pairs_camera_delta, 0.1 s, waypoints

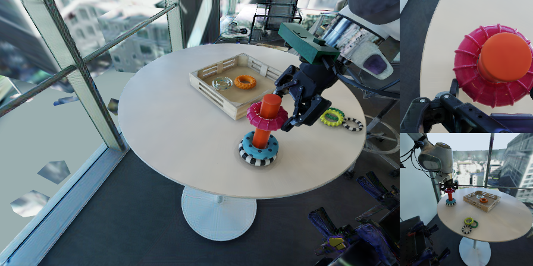R 184 -38 467, -42 66 62, -9 -71 70, 86. Camera 453, -2 -68 -73

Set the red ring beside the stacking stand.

position x=+10 y=-35 z=-51 rotation rx=+0.8 ry=-0.3 rz=+0.8 grip=-11
